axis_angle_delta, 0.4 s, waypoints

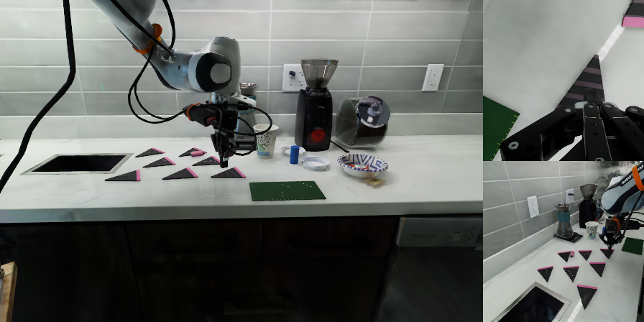R 640 205 44, -2 3 -100, 2 100 2, 1. Camera 261 -426 351, 53 76 -38, 82 -58 0

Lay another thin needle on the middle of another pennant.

position: -9.2 14.8 1.5; rotation: -0.45 -0.25 0.86 3.2; gripper: 0.0
